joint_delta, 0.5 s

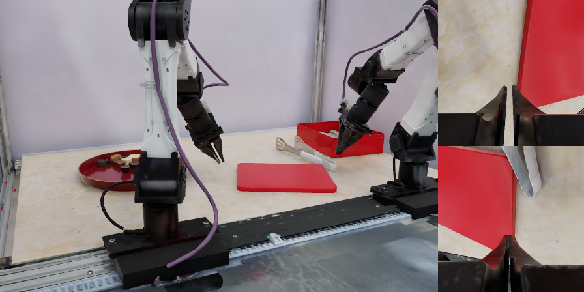R joints -9 65 34 -41 -25 23, 201 -254 76, 34 38 -86, -39 -78 -50, 0. L joints -30 97 56 -17 19 -21, 293 65 64, 27 -54 -80, -31 -83 46, 7. Camera -646 478 367, 89 -39 -26, -40 -92 0

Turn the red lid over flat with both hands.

R478574435564418451500 L494569505608550502499
